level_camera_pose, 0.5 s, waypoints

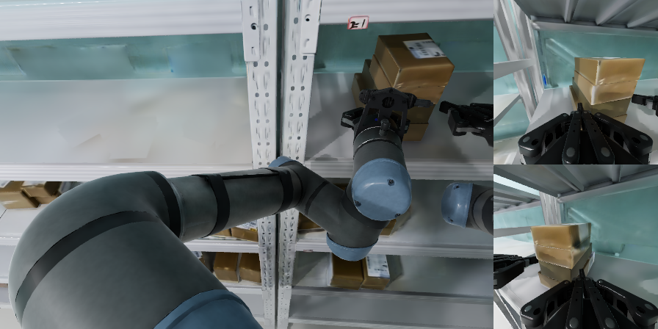R 399 420 541, -39 22 89, 92 2 40, 0. L 248 420 549, 27 24 93, 96 0 -28, 0. Camera 514, -4 73 69, 100 6 0
R600605385461522589592502540000 L562605387527524593596500472000

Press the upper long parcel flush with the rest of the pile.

R600607385461523589592501540000 L562607387527525593596499472000
